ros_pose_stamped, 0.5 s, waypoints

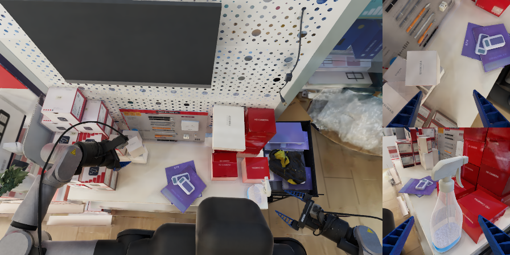R 199 -320 203, 48 83 -29, 87 -50 0, 91. L 349 350 273, 30 -45 -84, -83 -56 0, 70. Camera 78 55 1200, 41 2 -91, 5 -100 0
right_pose: {position: {x: 0.1991, y: -0.3202, z: 0.2027}, orientation: {x: -0.695, y: -0.403, z: -0.516, w: 0.297}}
right_gripper: {position: 0.0905}
left_pose: {position: {x: 0.3491, y: 0.3502, z: 0.2734}, orientation: {x: 0.846, y: -0.452, z: 0.249, w: 0.132}}
left_gripper: {position: 0.0702}

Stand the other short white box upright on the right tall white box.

right_pose: {position: {x: 0.1995, y: -0.3196, z: 0.2019}, orientation: {x: -0.694, y: -0.404, z: -0.514, w: 0.301}}
left_pose: {position: {x: 0.3389, y: 0.3501, z: 0.2753}, orientation: {x: 0.849, y: -0.446, z: 0.250, w: 0.132}}
left_gripper: {position: 0.0710}
